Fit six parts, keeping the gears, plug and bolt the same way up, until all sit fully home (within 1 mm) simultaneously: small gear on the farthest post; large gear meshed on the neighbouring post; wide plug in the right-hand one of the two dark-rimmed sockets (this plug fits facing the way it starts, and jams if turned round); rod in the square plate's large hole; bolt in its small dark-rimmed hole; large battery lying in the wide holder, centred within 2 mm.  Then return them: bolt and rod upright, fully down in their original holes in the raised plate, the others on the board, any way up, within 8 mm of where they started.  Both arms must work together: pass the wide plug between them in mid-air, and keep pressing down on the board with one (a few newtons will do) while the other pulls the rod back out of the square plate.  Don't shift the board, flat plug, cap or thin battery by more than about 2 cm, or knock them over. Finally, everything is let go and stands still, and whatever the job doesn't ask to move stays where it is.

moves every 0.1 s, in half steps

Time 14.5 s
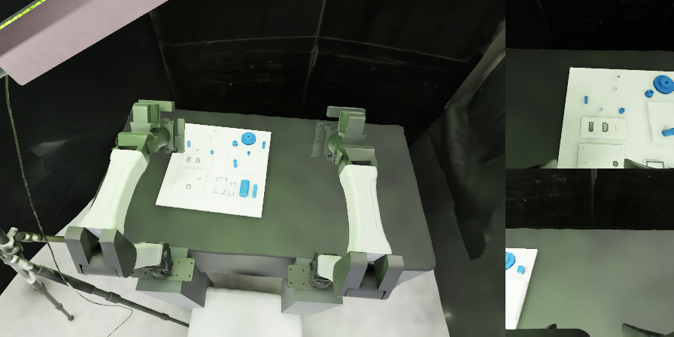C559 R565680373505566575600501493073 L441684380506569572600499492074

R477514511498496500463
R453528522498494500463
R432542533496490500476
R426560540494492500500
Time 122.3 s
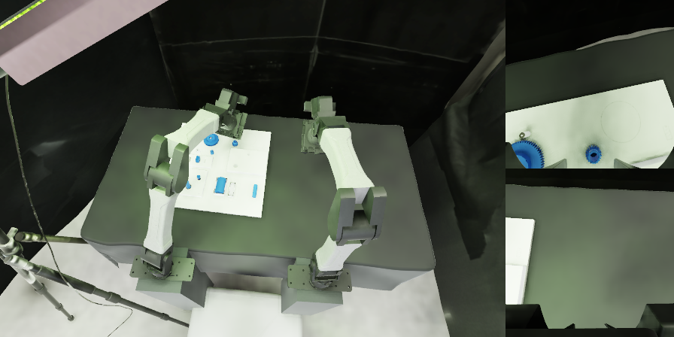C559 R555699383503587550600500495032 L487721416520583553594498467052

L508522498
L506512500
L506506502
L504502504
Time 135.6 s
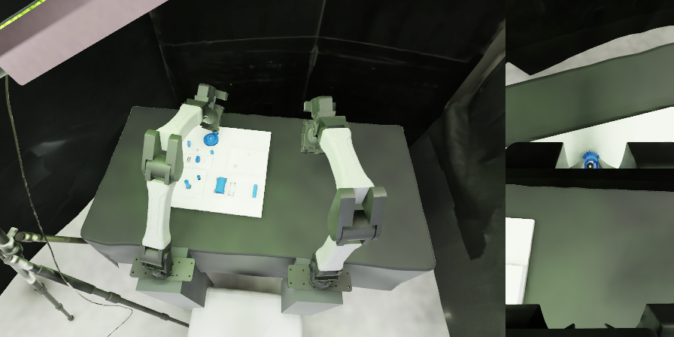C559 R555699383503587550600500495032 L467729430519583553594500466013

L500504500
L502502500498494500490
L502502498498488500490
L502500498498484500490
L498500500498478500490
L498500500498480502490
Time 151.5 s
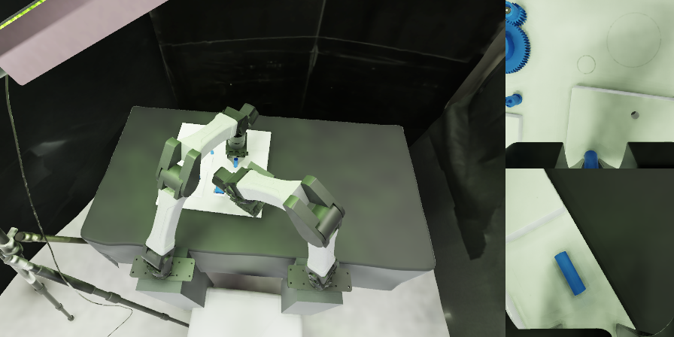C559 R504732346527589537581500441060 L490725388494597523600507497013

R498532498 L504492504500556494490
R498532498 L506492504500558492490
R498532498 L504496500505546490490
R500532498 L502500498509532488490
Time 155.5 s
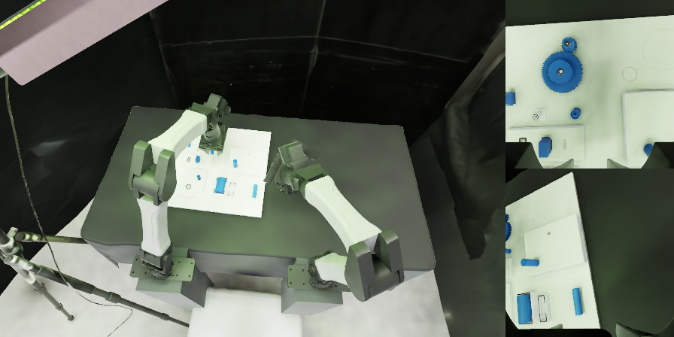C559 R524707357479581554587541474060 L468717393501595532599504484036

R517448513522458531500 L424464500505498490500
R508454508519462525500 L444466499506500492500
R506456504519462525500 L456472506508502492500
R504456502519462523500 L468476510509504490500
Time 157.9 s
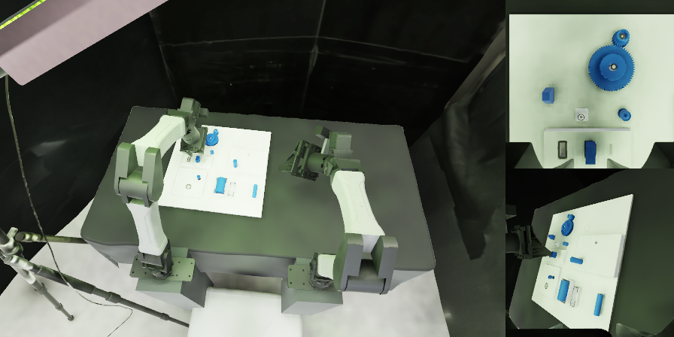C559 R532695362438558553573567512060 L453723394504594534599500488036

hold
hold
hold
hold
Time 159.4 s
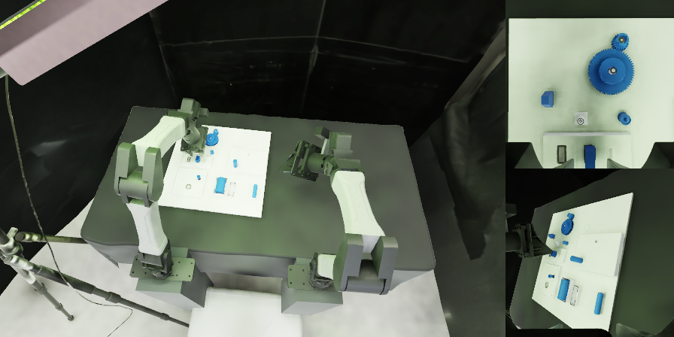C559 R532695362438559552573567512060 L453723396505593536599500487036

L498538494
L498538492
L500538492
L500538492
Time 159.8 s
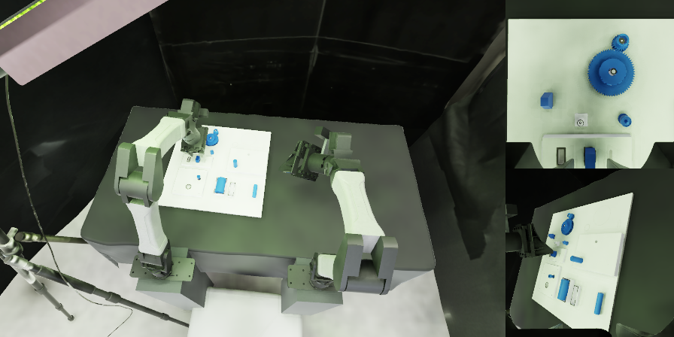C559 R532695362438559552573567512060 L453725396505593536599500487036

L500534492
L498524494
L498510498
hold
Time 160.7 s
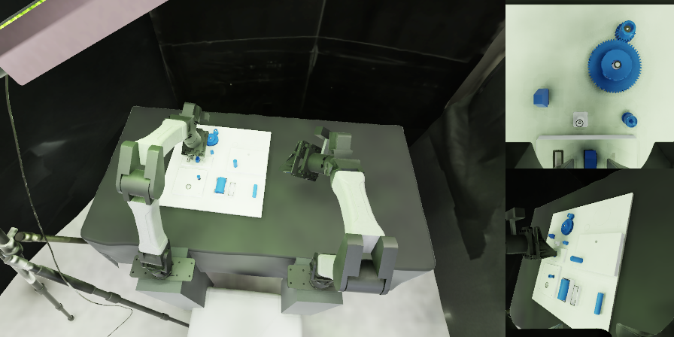C559 R532695362438559552573567512060 L453728395504594533599500487029

R492494500502502508500 L500498500502500500464
R486490503505502514500 L500498500502500498479
R482492503505502516500 L500498500500500498491
R480496501505502520500 L500498500500500500491
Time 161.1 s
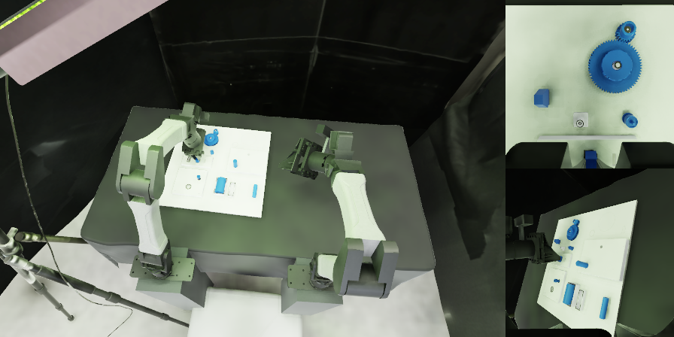C559 R531691363437554556571569513060 L453728395504594534599500487010

R478502497503500520500 L502498500500500500491
R476506495501500522500 L500486500
R476504497501500522500 L498476498
R476504497503500522500 L498464498
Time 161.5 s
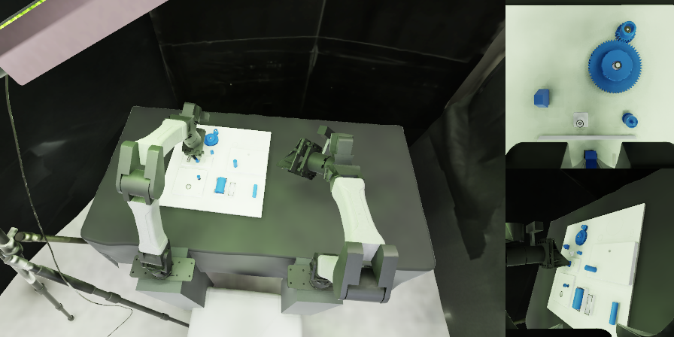C559 R529690363435548558566574513060 L453728395504594534599500487010

R476502495503498522500 L500450500
R476500495503498522500 L504424496498498496491
R476500495503498522500 L510404494498496494491
R476500495503498522500 L533410482493490480491
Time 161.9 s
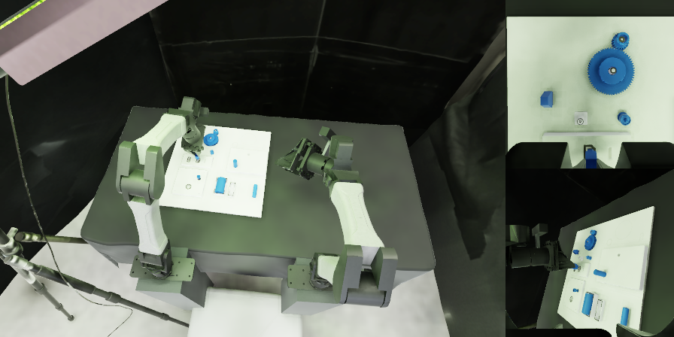C559 R528688364432541561560579514060 L453722396505594533599499488010

R474500495503498522500 L555422469486482467491
R474500495503498522500 L570440456480478457491
R472500493505496522500 L578450454476474453491
R472500491505496522500 L584452456478472451491
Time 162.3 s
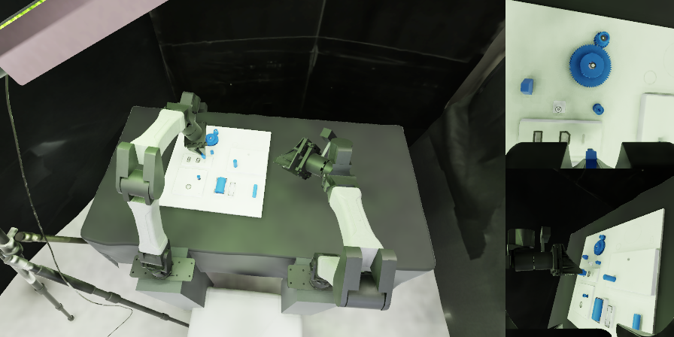C559 R526687365430533563553583515060 L461717392518595527598481499010

R472498491505496522500 L588450460477472449491
R472498491505496520500 L592446461477474449491
R472498491505496520500 L590446459475474449491
R472498491505496520500 L586442456471474449491
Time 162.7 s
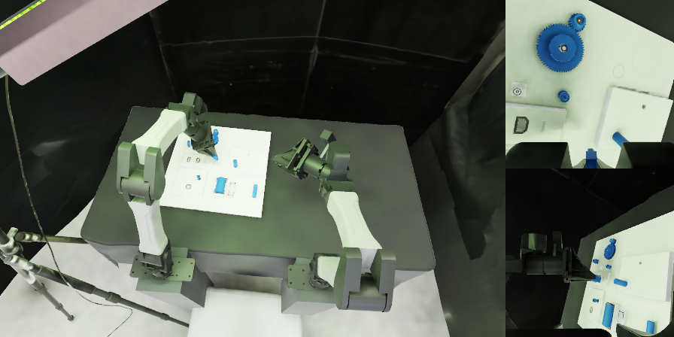C559 R523685365428525565546587518060 L473714389536591521591461515010

R474500491503496520500 L580440454468474452491
R474498491503496520500 L574434452464476454491
R476498491503498520500 L572430452462478456491
R476502491503498520500 L568428451460478456491
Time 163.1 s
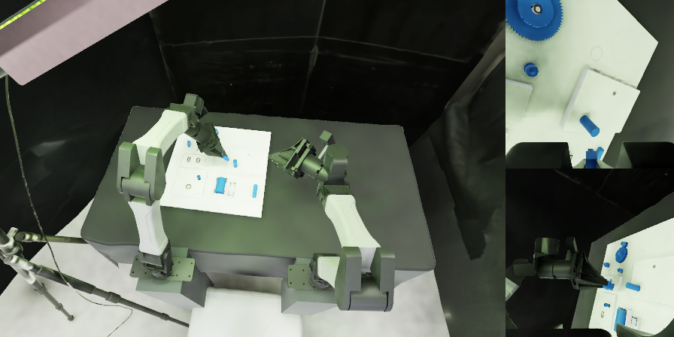C559 R520682365427517566539590521060 L482709385553584513578446532010

R476504491503498520500 L568426451458480456491
R478504493503500520500 L564424453456480458491
R478504495503500520500 L562426451454480458491
R480506497503502520500 L556424451452482460491
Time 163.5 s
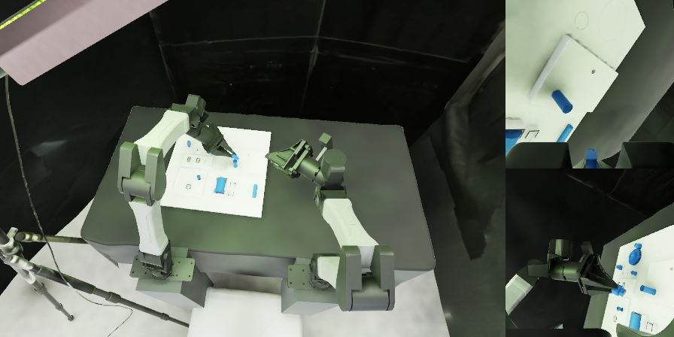C559 R517680364425508566531592525060 L491703382567574504563440550010

R480508499501502520500 L552424451450484460491
R482512501499502518500 L546418456450486462491
R482512501499502518500 L542416456448488465491
R482512499499502518500 L538416456446490467491
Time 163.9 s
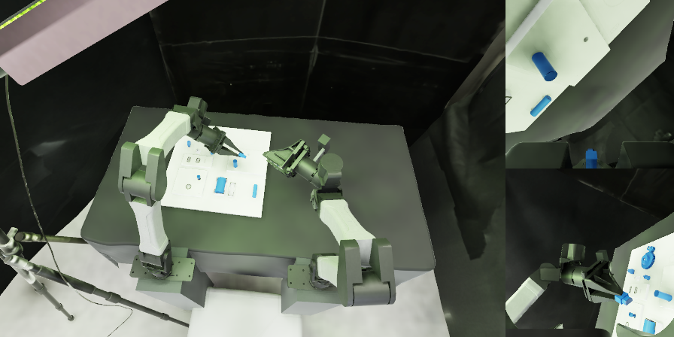C559 R515677365425499566524593528060 L497695378579561496548443566010

R482514497499502518500 L534416456444490467491
R484514497499502518500 L530418460446492469491
R486514499499502516500 L526426465451494472491
R488514497499502514500 L522432467457494478491
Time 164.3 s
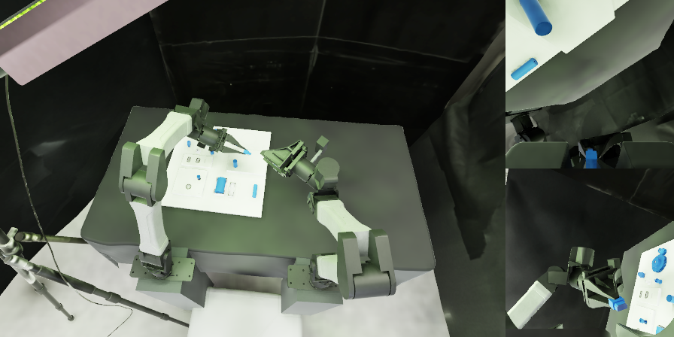C559 R513676365426492566517594530060 L501687375587548488538452579010

R490518497497502510500 L517448471467496484491
R492520494497502510500 L513452473471498487491
R492524494494502508500 L511452475477498487491
R492528494492500508500 L511450477479498487491
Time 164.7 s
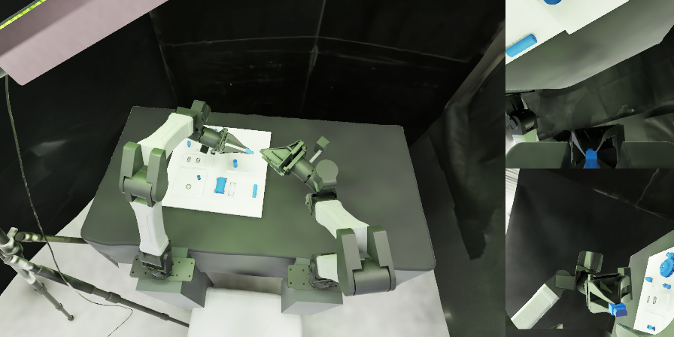C559 R512674366427488567514594532060 L503684374590541484533461586010

R490528495492500506500 L513452475479498487491
R492528494492500506500 L513450477481498487491
R490530493492500506500 L513450481483498487491
R494532494492500506500 L509454486492500490491
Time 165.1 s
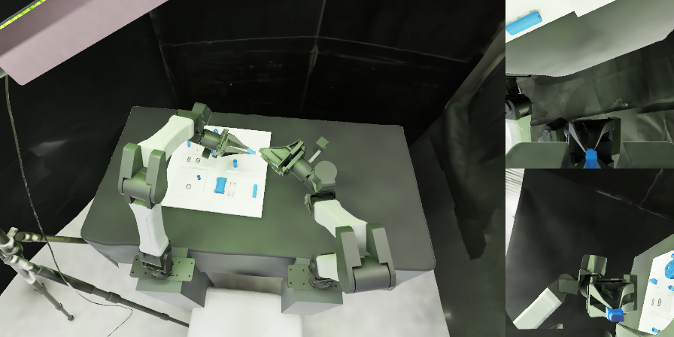C559 R511673366427485567511594533060 L504682372592535481530469590010

R494534494490500504500 L507462488496500492491
R496534494490500502500 L505466488
R496532492492500502500 L505468488
R496528494492500500500 L503470488
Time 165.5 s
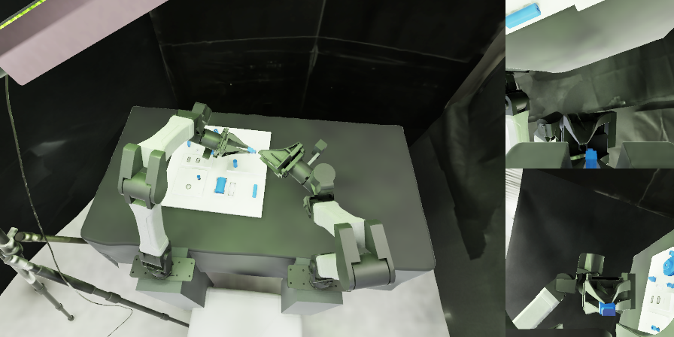C559 R511676365428486568510595531060 L504681372592534481529470591010

R498518496 L503472486
R498504498 L503474488
L502484492
L502496498
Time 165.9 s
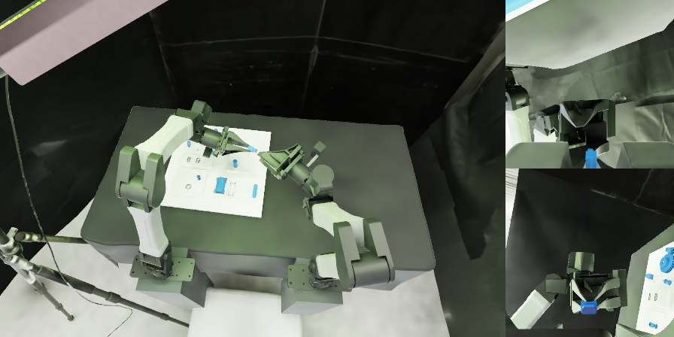C559 R511677365428487568510595529060 L505677370593532481529468590010

hold
L500506502
L500506502
L500506502
L500506502
L500504502
L500504502
L500504502
L500504502
R492496508500496498500 L500504502
R483494517500492496500 L500504502
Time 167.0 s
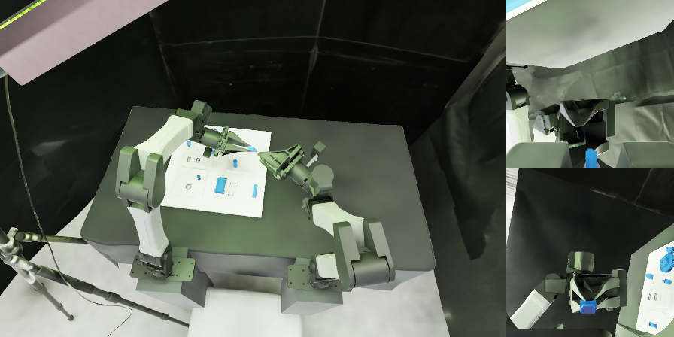C559 R510678365428487568510595529060 L505677370593532481529469590010

R483492519500492496500 L500504502
R481486523500492496500 L500504500
R481484523502494496500 L500504502
R481486523502496496500 L500504502
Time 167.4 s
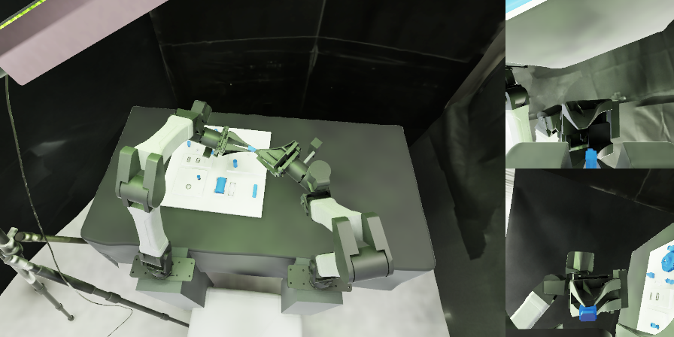C559 R508677367426488566510595529060 L505677370593532481529469590010

R485490521 L500504500
R487492521 L500504502
R487490523
R485488527
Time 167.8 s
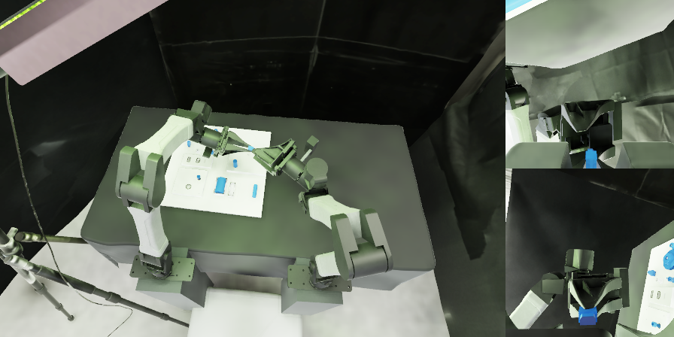C559 R506677368425489565510595528060 L505677370593532481529469590010

R487488527
R491488524
R495488520
R497490518
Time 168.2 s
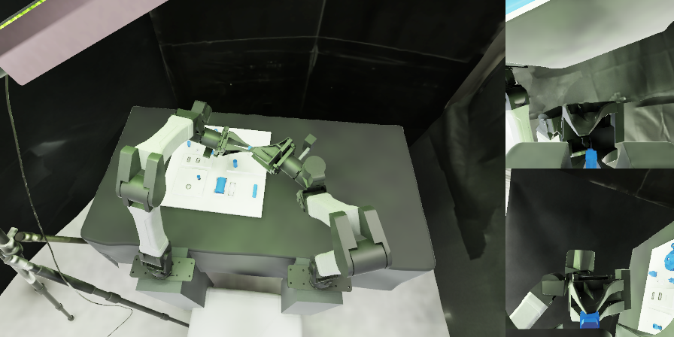C559 R505677369425489565510595528060 L505677371593532481529469590010

R499490518
R499490518
R499490516
R499490514
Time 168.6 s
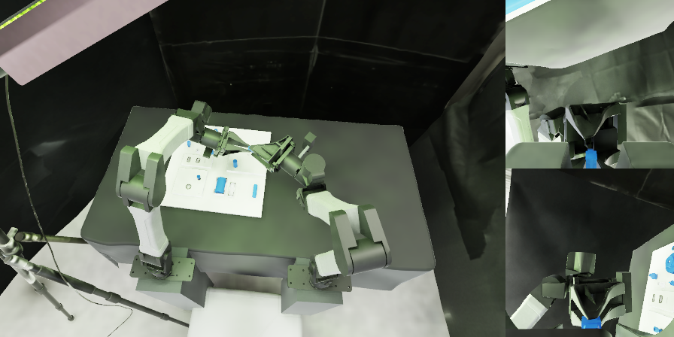C559 R504676370425489565511595529060 L505677371593532481529469590010

R500496508
R500500504
R500504502
hold
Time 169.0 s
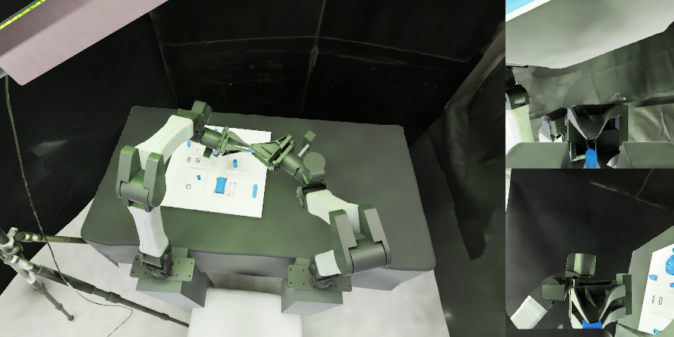C559 R504676371425489565511595529060 L505677370593532481529469591010

hold
hold
hold
R500498500502500502460
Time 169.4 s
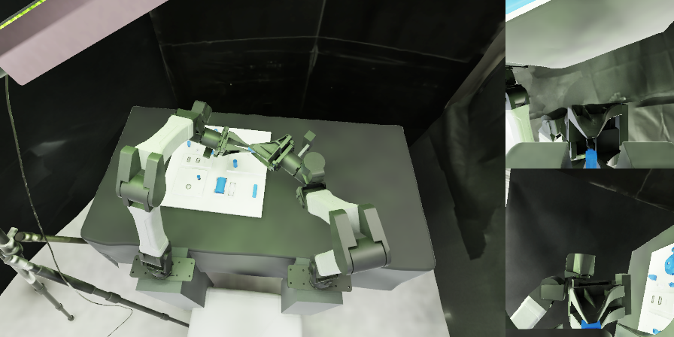C559 R504676371425489565511595529053 L505677370593532481529469591010

R500498500502500502460
R500496500502500502460
R502492498502500502476
R502494498502500502484
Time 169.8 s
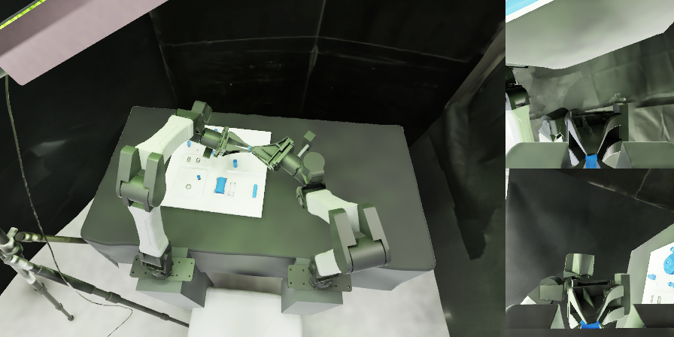C559 R504677371425490565511595528017 L505677371593532481529469591010

R502494498502500502484
R502494498502500502484
R500494498
R500494498
R502494498
R502494498
R500494498
R500494498
R500496498
R500496498
R500496498
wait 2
L500500498500500502529
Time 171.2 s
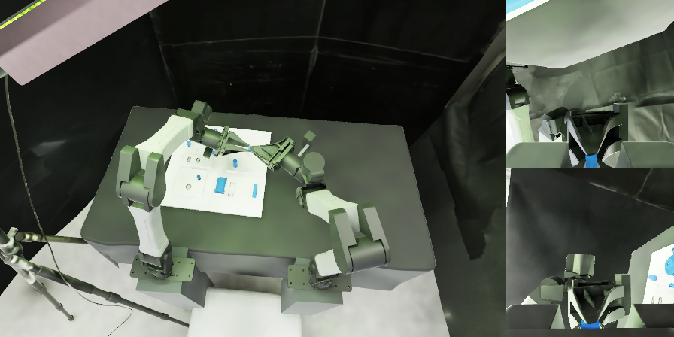C559 R504676371425489565511595529017 L505677371593532481529469591011

L500500498500500502529
L500502498500500502526
R500510500 L500502500
R500514500496500496490
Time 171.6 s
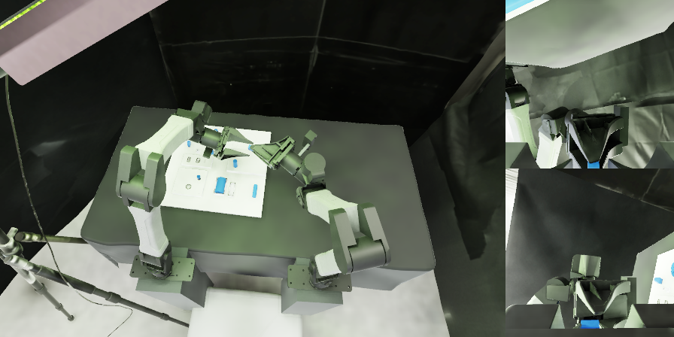C559 R504674371425486565509594531017 L505677370593532481529470591039

R500514500496500496490
R500514500496500496490
R500514500496500496490
R500514500496500496490
R500512500
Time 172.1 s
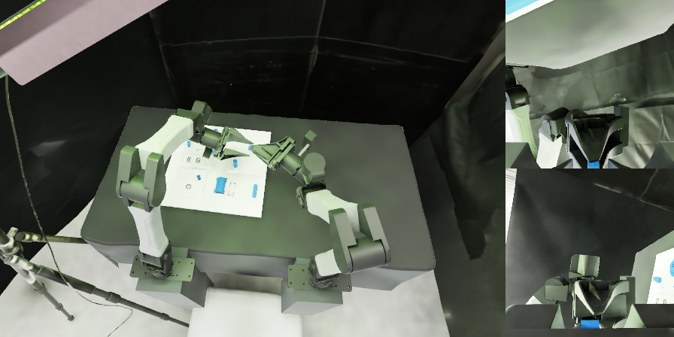C559 R504675371425487565510595530017 L505677370593533481529470591039

R517514487496500496490 L476492505
R535516474496500494490 L452484510504500500500
R541526482495498484490 L446500505514504509500
R536532496497494472490 L442524501525504517500
